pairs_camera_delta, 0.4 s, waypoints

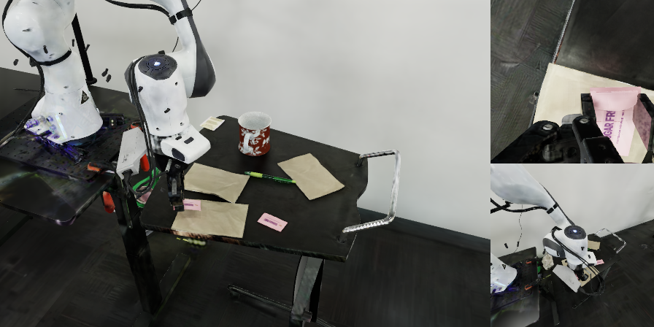R -153 88 943, 1 77 63, -11 -63 77, 33. Camera 705, 0 -78 -63

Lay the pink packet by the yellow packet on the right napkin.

position x=+14 y=+28 z=+10 rotation rx=-0.5 ry=+0.2 rz=+0.6 grip=-32
